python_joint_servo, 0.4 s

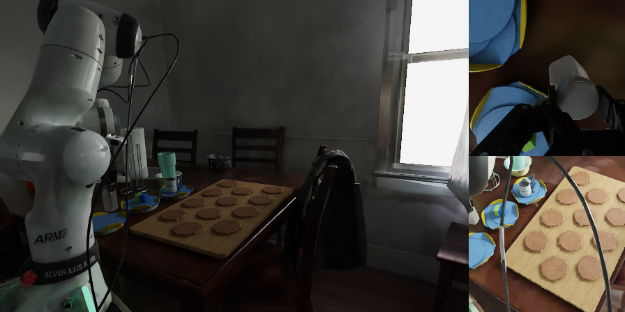R joints 20 23 41 -123 -24 139 76, 278 496 95, 0 0 -100, -3 100 0, 45. Camera -123 -622 437, 69 69 -21, 70 -71 -4
arm.servo_j([0.355, 0.407, 0.714, -2.139, -0.411, 2.422, 1.327])
arm.gripper.move(0.045)

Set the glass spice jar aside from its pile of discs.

arm.servo_j([0.357, 0.415, 0.710, -2.134, -0.413, 2.423, 1.325])
arm.gripper.move(0.005)
